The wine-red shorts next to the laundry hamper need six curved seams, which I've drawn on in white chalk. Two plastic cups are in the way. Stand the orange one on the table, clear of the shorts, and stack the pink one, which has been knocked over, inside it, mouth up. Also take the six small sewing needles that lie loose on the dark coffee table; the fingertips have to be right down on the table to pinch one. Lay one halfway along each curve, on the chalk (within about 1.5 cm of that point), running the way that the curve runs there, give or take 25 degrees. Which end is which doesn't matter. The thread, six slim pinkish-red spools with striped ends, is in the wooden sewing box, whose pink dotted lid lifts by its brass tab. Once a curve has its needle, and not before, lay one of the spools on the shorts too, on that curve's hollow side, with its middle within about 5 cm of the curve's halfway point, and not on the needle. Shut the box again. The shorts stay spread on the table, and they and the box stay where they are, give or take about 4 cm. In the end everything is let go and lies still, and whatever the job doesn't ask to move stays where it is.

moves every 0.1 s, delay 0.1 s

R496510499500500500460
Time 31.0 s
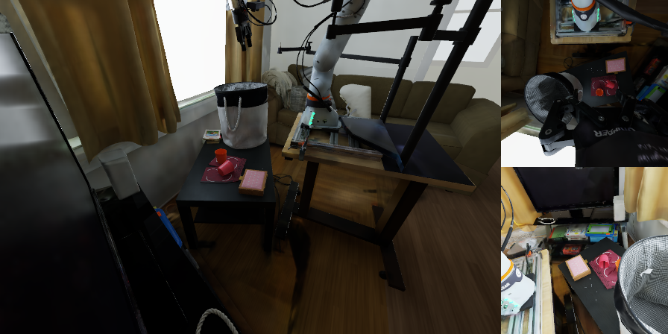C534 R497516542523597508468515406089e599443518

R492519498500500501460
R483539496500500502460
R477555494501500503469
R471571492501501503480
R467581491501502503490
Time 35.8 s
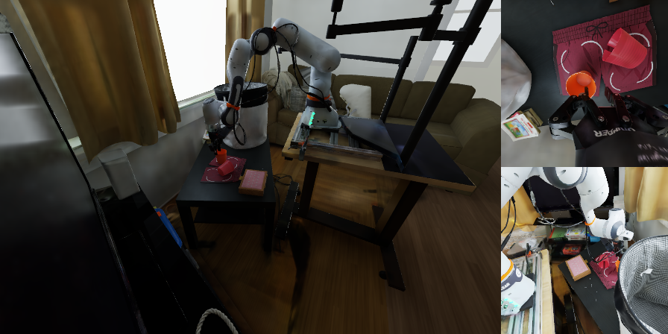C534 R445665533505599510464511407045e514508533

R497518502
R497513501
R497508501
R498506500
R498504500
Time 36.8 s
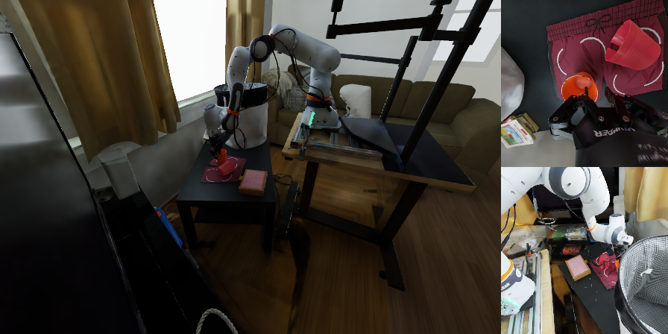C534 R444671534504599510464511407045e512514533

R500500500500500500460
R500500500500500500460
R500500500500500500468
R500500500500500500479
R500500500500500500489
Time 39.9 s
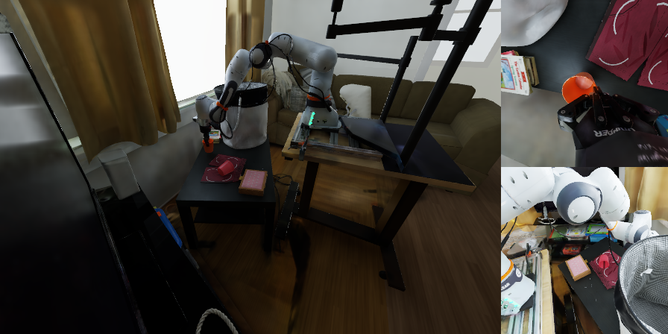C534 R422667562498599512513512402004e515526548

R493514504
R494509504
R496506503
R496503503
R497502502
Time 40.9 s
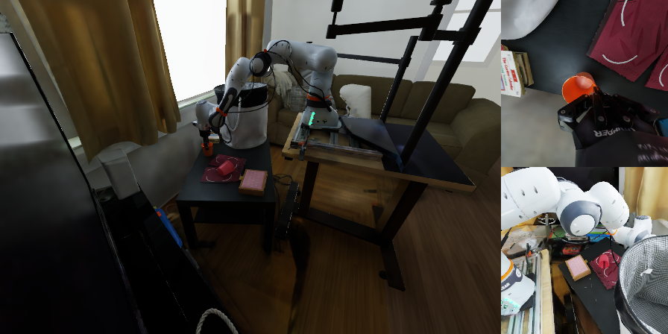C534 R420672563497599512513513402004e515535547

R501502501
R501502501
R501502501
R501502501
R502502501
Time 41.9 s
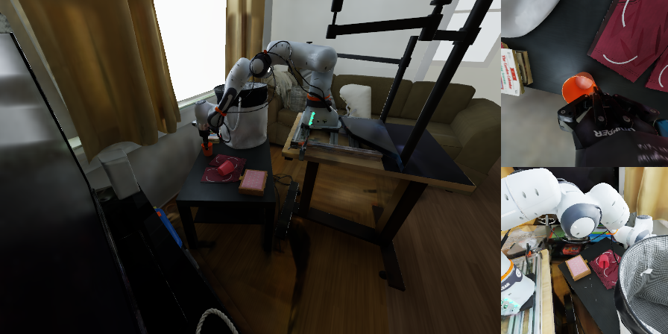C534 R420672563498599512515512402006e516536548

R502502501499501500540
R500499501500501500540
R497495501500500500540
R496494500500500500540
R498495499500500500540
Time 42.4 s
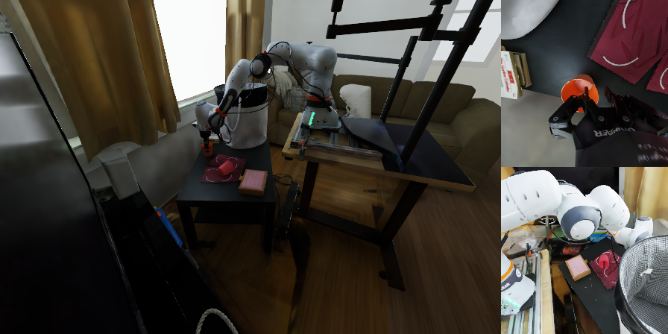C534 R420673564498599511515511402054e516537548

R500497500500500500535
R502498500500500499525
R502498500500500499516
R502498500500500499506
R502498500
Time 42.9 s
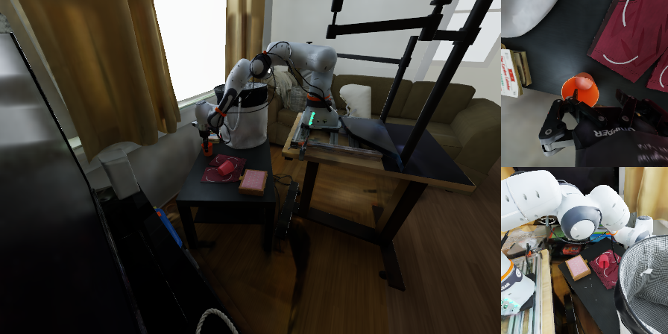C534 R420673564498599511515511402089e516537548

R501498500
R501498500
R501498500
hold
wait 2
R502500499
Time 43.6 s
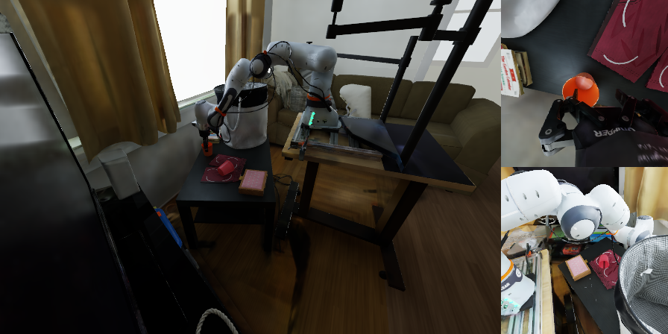C534 R420672564499599511515511402089e516535548

R502500499
R502491499
R502481499
R505467496499499501500
R510456493498497501500
R525459480495492503500
R540465469492487506500
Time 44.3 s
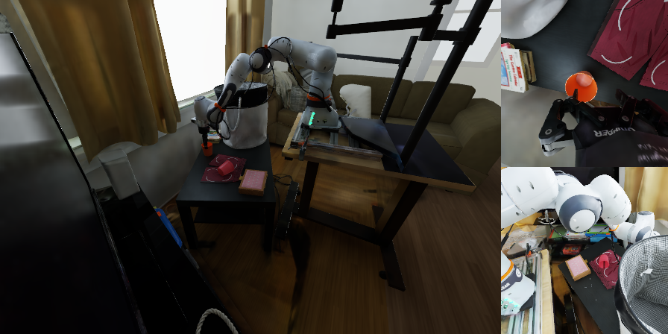C534 R420663562498600510518510402089e516526550

R559479456489481509500
R573489448486477510500
R581494443485475512500
R582494441485474513500
R577492442486475515500
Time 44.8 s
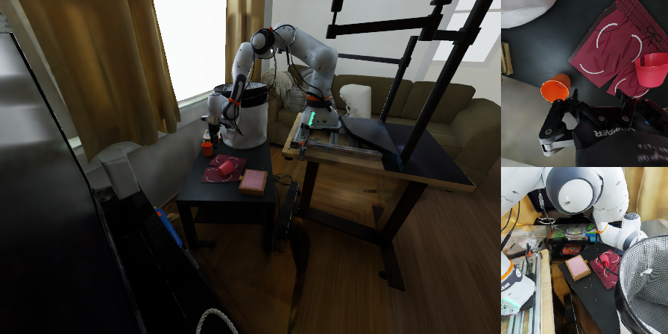C534 R442661544486599492544499410089e519510557

R572490443487476516500
R561491450489479516500
R552494458491481515500
R536500467494485512500
R523506473496489511500
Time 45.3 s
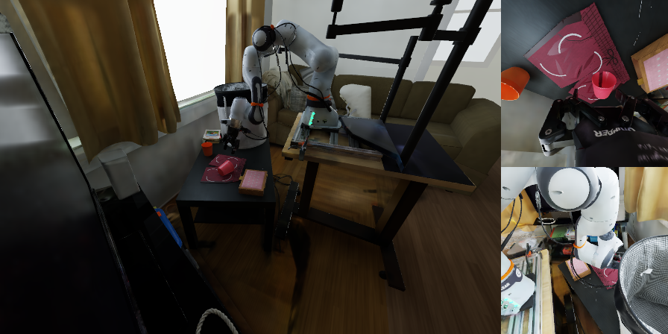C534 R466660524475593472567496426089e521507560

R507512480498493508500
R498517485499495507500
R492518491500497505500
R488517496500499505500e495523497
R485516500500500505500e497521500
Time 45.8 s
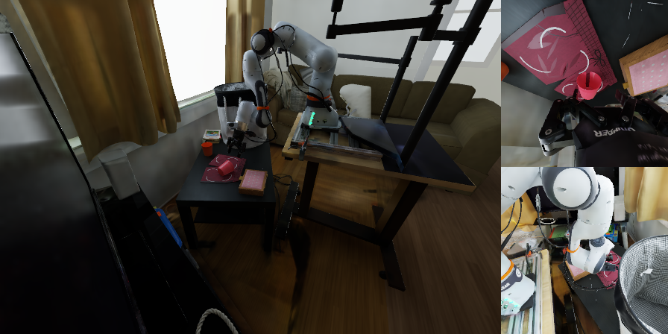C534 R471663518474591469572497431089e519510557

R484514500500501505500
R485512499499501504500
R486510500499501504500
R487508500499501504500
R487508500499501504500
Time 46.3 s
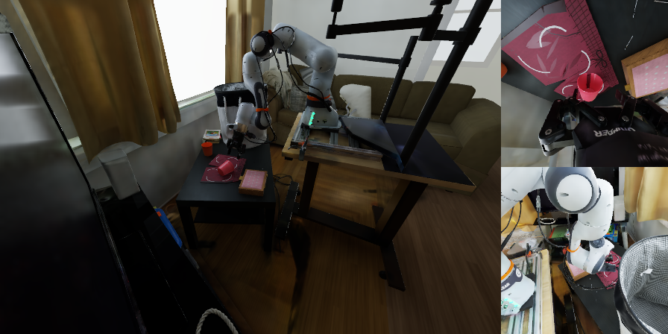C534 R470664518473591469572498431089e519512557

R488507500499501504500
R488507500499502504500
R489507500499501503500
R493506499
R495503499
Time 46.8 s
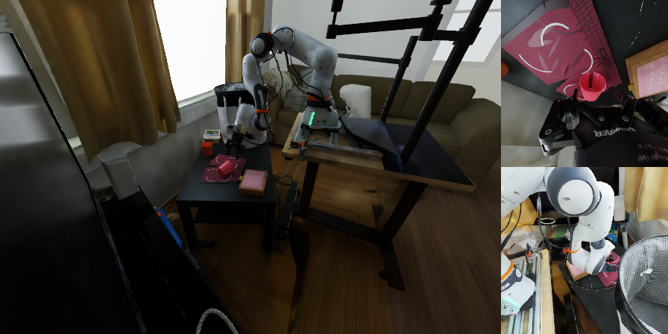C534 R468666518471590469572499430089e519514557

R497501500
R499499500
R501498501
R502497500
R502498500
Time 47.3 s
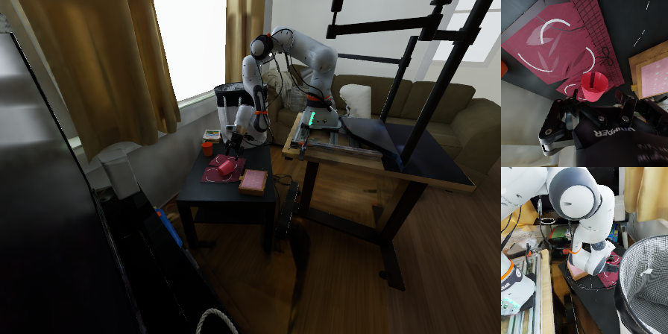C534 R467667518470590468572500430089e518515557

R502498500
R502498500
R502498500
R502498500
R502498500
R502498500
R502498500
R502498500
R502498500
R502498501
R501498501
R501498501
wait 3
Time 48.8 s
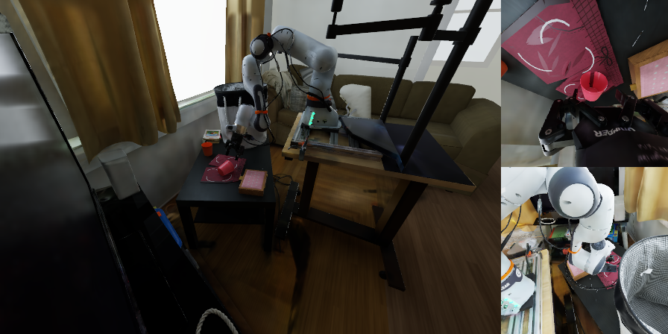C534 R467666518470590468572500431089e518515557

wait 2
R496507498
R493513494
R489521490
R486529487
R485534486
R485537486
R486535488
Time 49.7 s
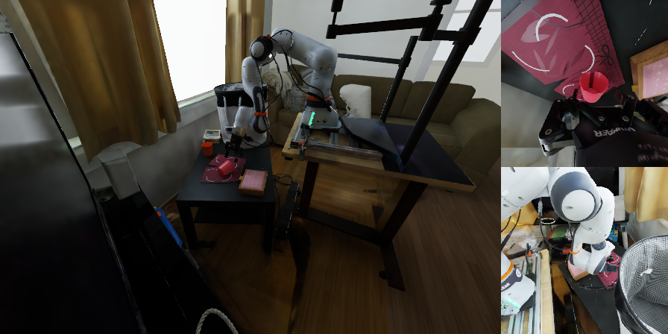C534 R466669516471590468573499431089e518518556

R486532490e498534495
R487528492e499530496
R489525493
R491521494
R493519496
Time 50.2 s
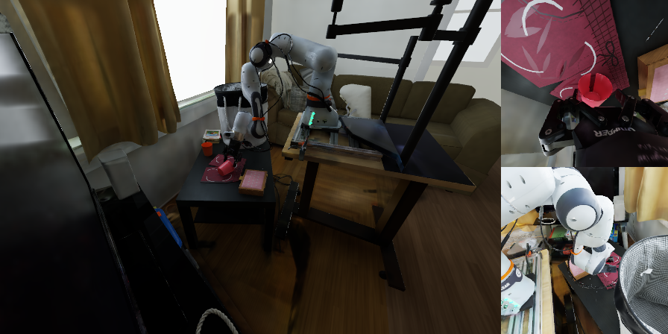C534 R464676513471590468573499431089e517525555

R493518497
R493517497
R494516497
R494515497
R495514497
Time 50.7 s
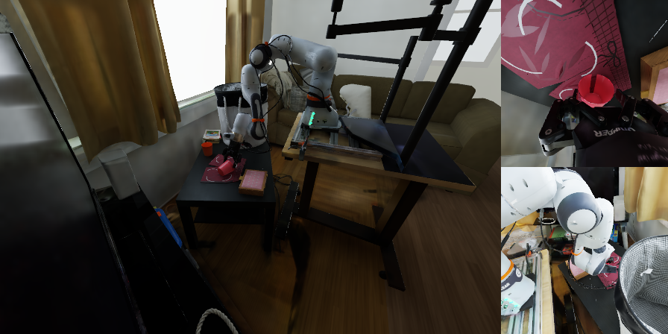C534 R463678513470590468573500431089e517527555

R495513497
R495513497
R495511497
R497508497
R498505499
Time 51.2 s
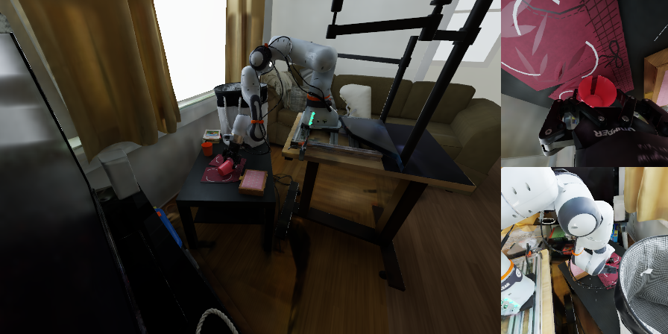C534 R462680512470590468572499431089e517529555

R499502500
hold
R500498500
R501498500
R501498500
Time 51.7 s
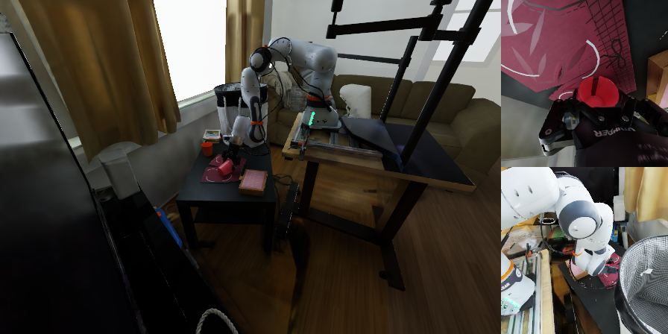C534 R461681512470590468572500431089e517531554

R501498501
R501498501
R501498502
R501498502
R501498502
R501498502
R501498502
R501498501
R501498501
R502498500
R502499500
R503499499
R502499499
R502499499
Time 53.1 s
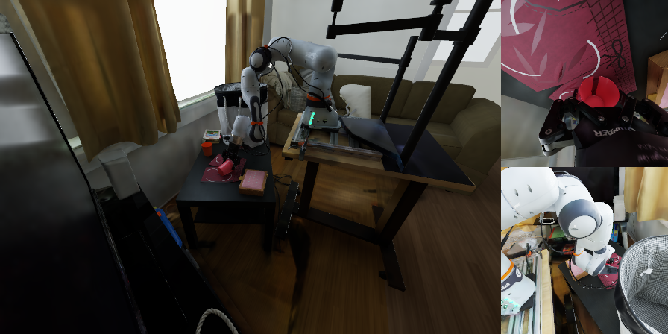C534 R462681512470590468572500431089e517530554

hold
hold
hold
hold
hold
R499500500500500500460
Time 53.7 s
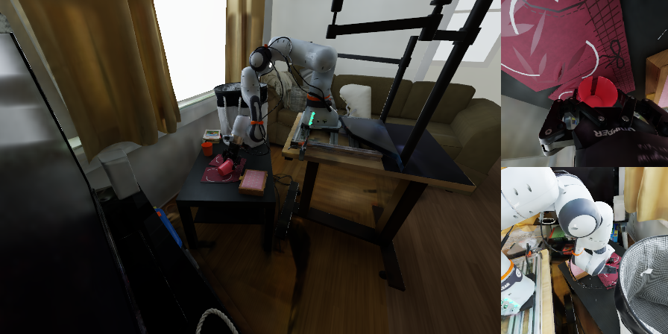C534 R462681512470590468572500431089e517530554

R499500500500500500460
R499500500500500500460
R500501500500500500460
R500501500500500500460
R500501500500500500460
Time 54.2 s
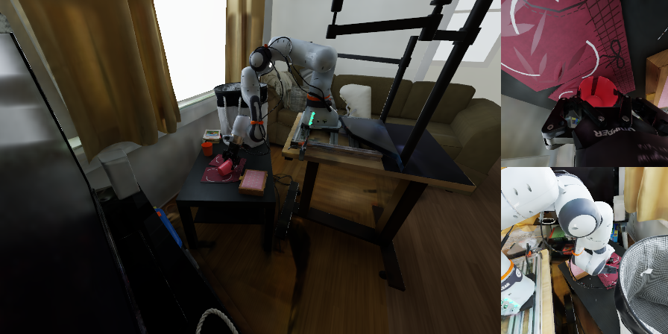C534 R462681512470590469572500431076e517528554

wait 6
R499490500
R499479500501499500490
R496459505508492498490
R495442510515485495490
R491430519525475490490
R488422526532468487490
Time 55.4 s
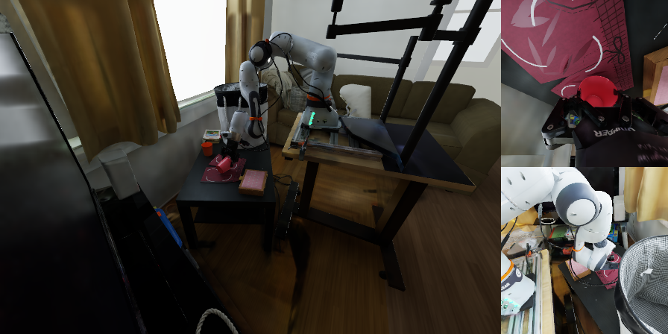C534 R459671514476594475579504439076e517517549

R482424538537464487490
R478430549540463488490
R472445560541465491490
R465460566541467494490
R456477570539470497490
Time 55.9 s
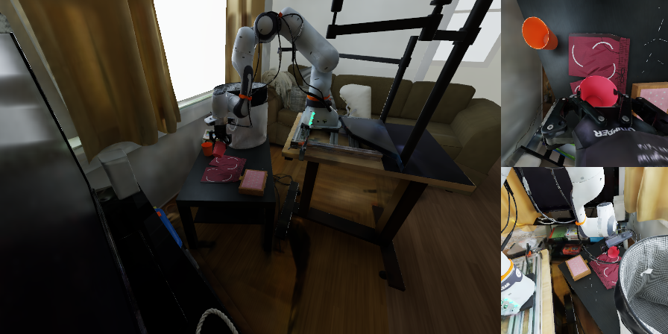C534 R449646531493598519598511481076e518493533

R450490571538473499490
R446499571538476500490
R443505571538478500490
R443511567538480499490
R443514564537482499490
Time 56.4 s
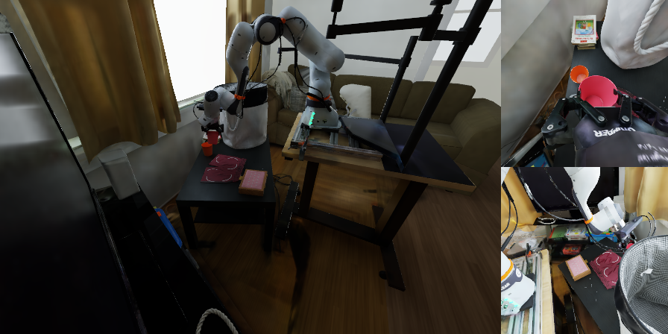C534 R433638559482578560598510515076e517497520

R449522554532485498490
R454528546528487498490
R467542530519491498490
R477553518512493498490
R486559508507495498490
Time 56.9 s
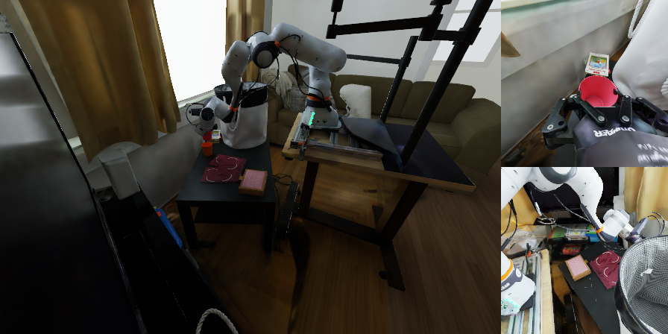C534 R420642575475556579596503528076e513516515

R491559504504496497490
R494554503502497498490
R496549504
R498542505
R500538505
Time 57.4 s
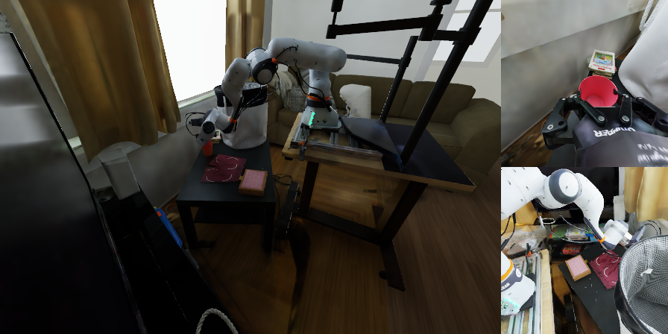C534 R417655575472553580595501532076e513531516

R502533505
R503531504498501497490
R505529503498501497490
R505527503498501497490
R506525503498501496490
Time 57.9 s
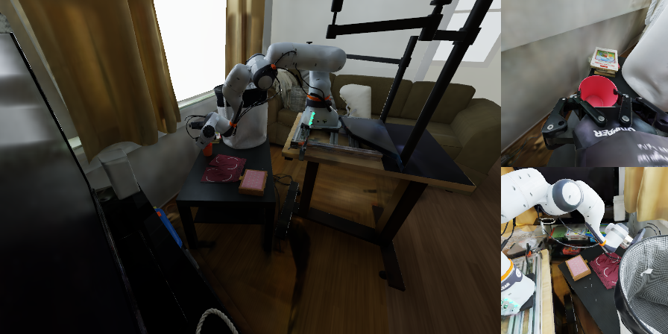C534 R416659575471552580595502532076e513537517

R507523503498501496490
R508522503498501496490
R508521503498501496490
R508521503498501496490
R507519503499501496490
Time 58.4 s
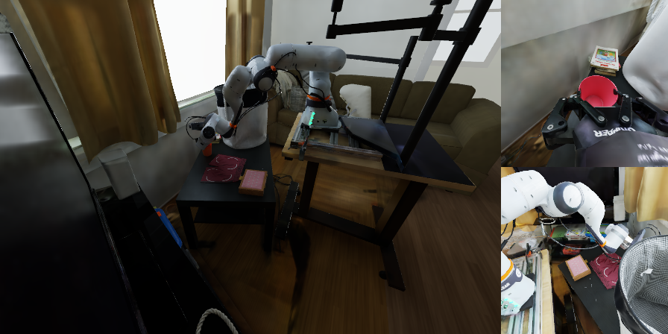C534 R416661576472553580595502532076e513539518

R505513502
R501507501e500504508
Re499499505
R498498499
R499498499
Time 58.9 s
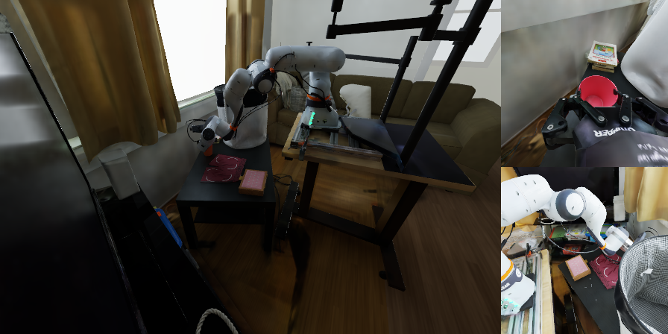C534 R417665576475554580595500530076e514542521

R500498499
R501498499
R501498500
R501498500
R502498500
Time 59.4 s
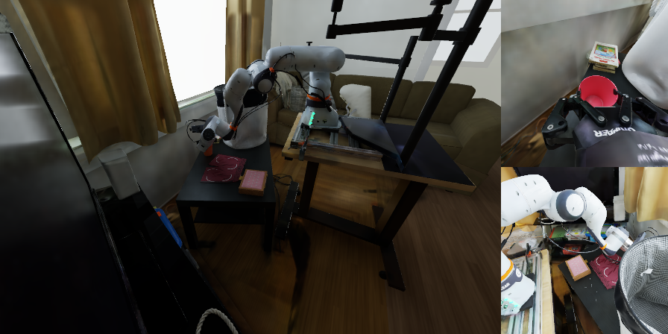C534 R417665576474554580595499532076e514542521

R502499500
R502499500
R502499500
R502499500
R502499500
R502499500
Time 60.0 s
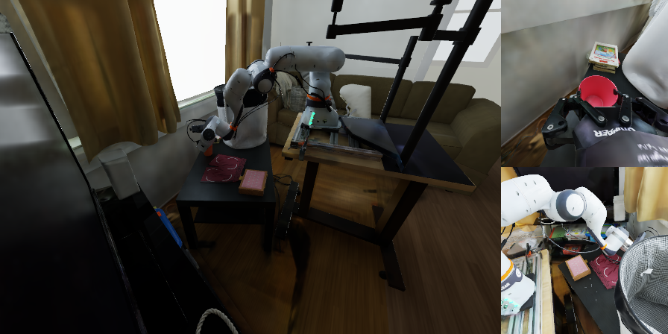C534 R417665576473554580595500532076e514542521

R502499500
R501498500
R501498500
R500498500
hold
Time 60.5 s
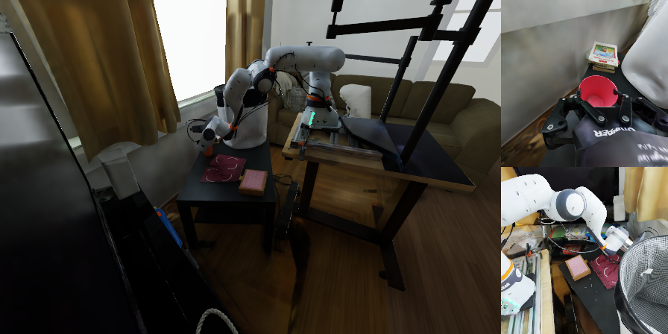C534 R417665576474554580595499531076e514542521

hold
hold
hold
hold
R500500499500499500514
R500500499500499500513
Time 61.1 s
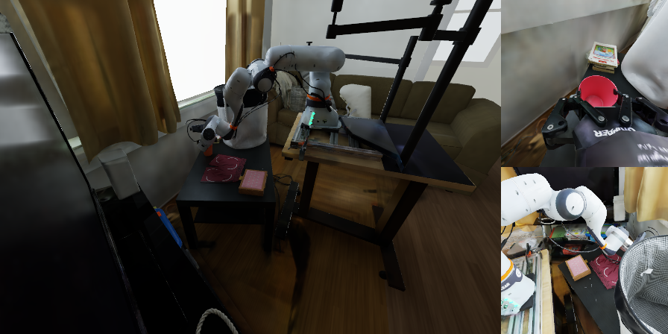C534 R418665576474554580595499531076e514541521

R500500499499499500513
R499500499499500500507
hold
R499501499
R500502499
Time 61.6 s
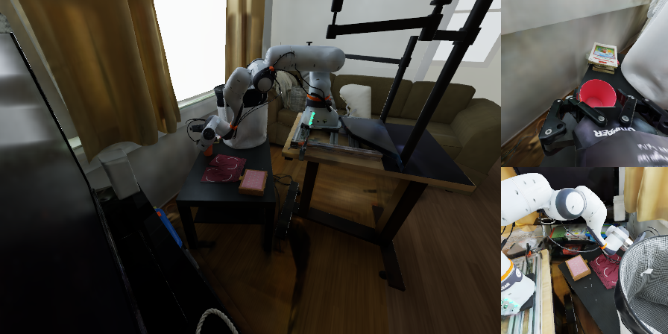C534 R417664576474554580595499532089e514541521

R500502499
R500502499
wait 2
R502493495
R504485490
R508471480
R511458472
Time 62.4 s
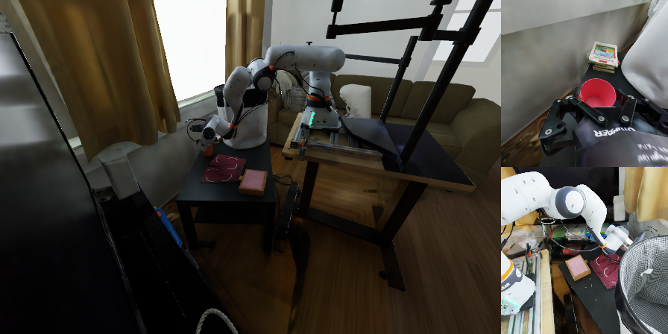C534 R418662574474555579595500532089e513536519

R525458466496502502500
R539462464491505503500
R561477466483510505500
R578490469476515506500
R590499471472519507500
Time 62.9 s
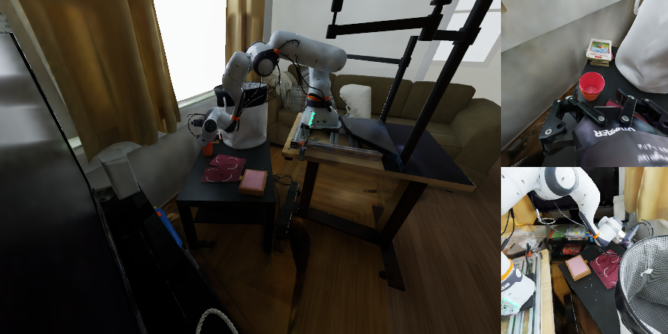C534 R428654560476565572597510524089e513518513

R594503472470522506500
R594505472470524505500e510445520
R591505472470525504500
R588505473471527503500
R585505475471528502500
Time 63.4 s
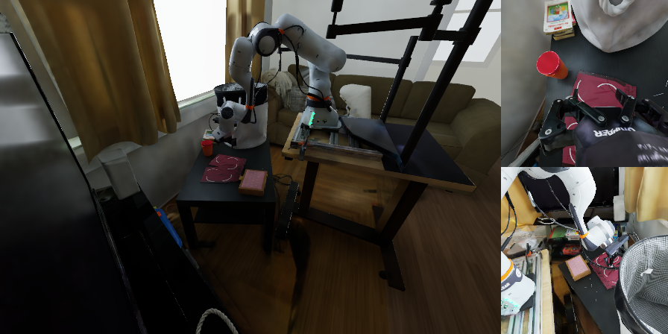C534 R463660546488588547598519489089e515501516

R579505477474527500500
R572506479477526499500
R560505484481523498500
R549505488485521498500
R535504495489516498500
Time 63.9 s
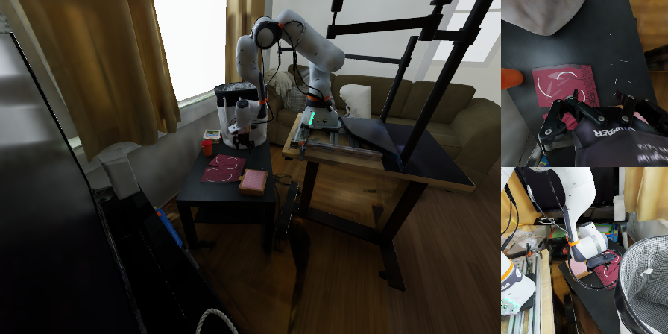C534 R493663534501599517588507453089e516496522

R525505499492513498500e497507508
R514506504495509499500
R508507507497507500500
R502507510499504500500
R499508512e497510504
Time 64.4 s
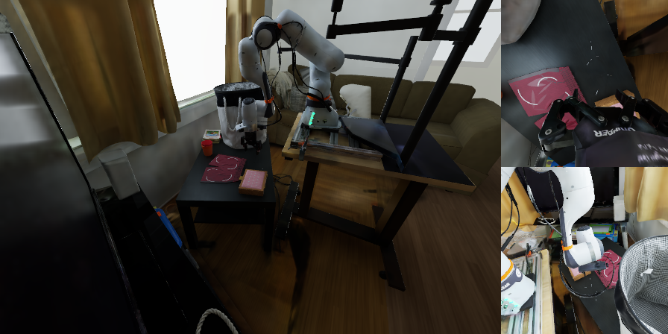C534 R503663530506600506581499442089e516496524

R495508512
R491508513
R486509515
R485510515
R486510513
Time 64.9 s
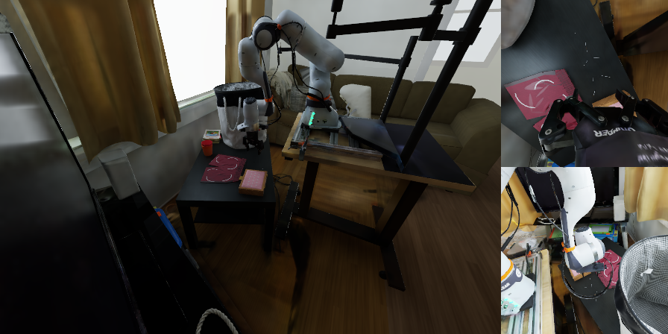C534 R504663531506600506580498440089e516497524

R489508508e498507502
R493506503
R496503500
R498500500
hold
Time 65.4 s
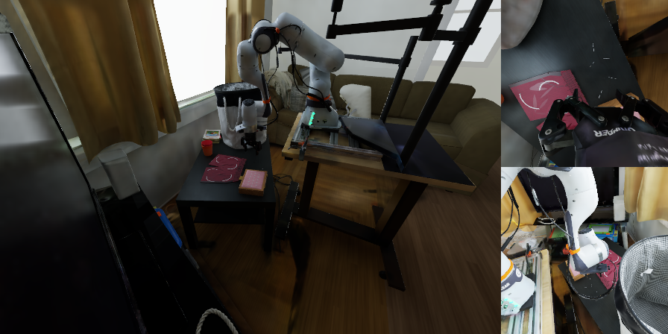C534 R501666533505600507581500441089e515500525

R501498499
R501498499
R501497500
R501497501
R501497502
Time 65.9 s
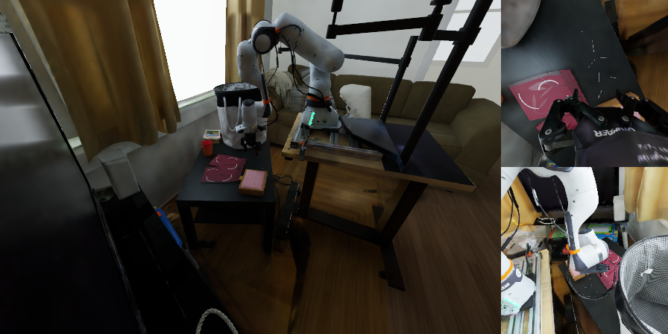C534 R501666532505600507581500441089e515500525

R500497502
R500496501
R500496500
R501497500
R502497500
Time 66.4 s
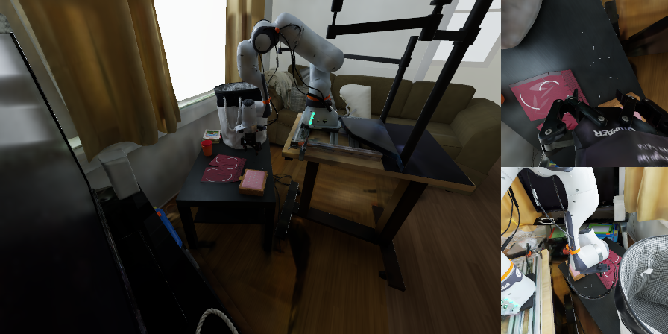C534 R501666532505600507581500441089e515500526

R503498500
R503499500
R502499500
hold
hold
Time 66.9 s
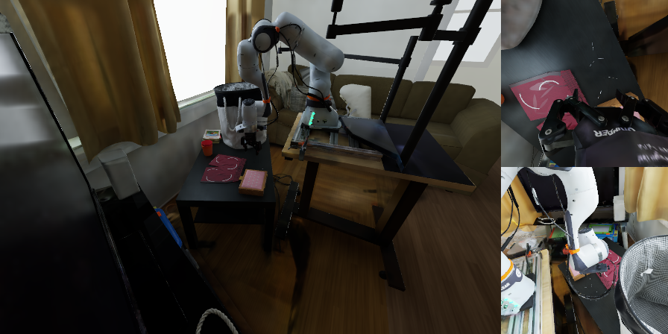C534 R501665532505600507581500441089e515499526

hold
hold
R500507494501498499460
R500515488502495499460
R499527477503492498460
R498538468504489498460
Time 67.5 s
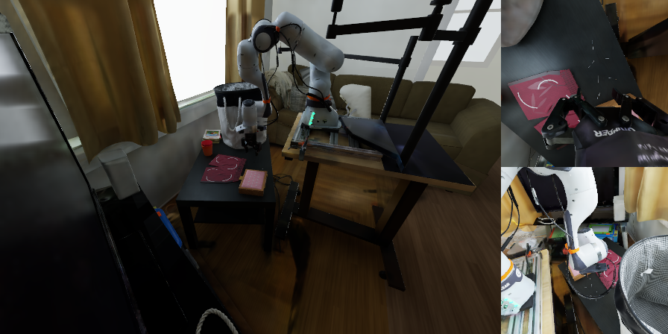C534 R502666530506599509583500445066e515500524

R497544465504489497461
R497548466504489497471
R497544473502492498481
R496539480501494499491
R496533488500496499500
